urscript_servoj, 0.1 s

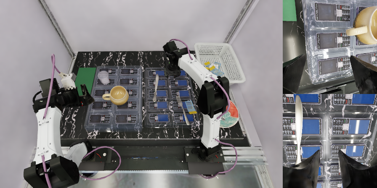R joints 22 120 108 -56 12 17, 438 -158 130, 43 -6 -90, 2 -100 8, 33. L joints 21 58 52 -49 28 7, 242 316 180, 65 -27 -71, -4 -95 32, 84. Camera -122 9 856, 51 2 -86, 1 -100 -2
servoj([0.3777, 2.0882, 1.8819, -0.9799, 0.2077, 0.2958]) # right
rq_move(155) # right
servoj([0.3675, 1.0094, 0.9092, -0.8532, 0.4958, 0.1189]) # left
rq_move(0) # left

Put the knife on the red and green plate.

servoj([0.4640, 2.1099, 1.9033, -1.0480, 0.2293, 0.4773]) # right
rq_move(158) # right
